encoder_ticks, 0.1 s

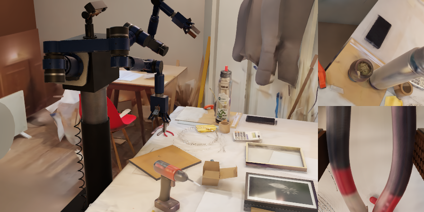R joints 7 82 -84 -83 -74 5, 340 -36 88, 0 0 -100, -100 9 0, 52. L joints -69 -40 -132 97 -108 120, 378 539 478, 78 11 -62, 45 -78 43, 75. Camera 935 -1677 852, -32 88 -34, 94 34 0
2128,2977,1091,1100,1202,2105,52,1260,1589,547,3147,820,3408,75

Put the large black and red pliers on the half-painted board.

2128,2977,1091,1100,1202,2105,11,1375,1732,605,3103,909,3276,75
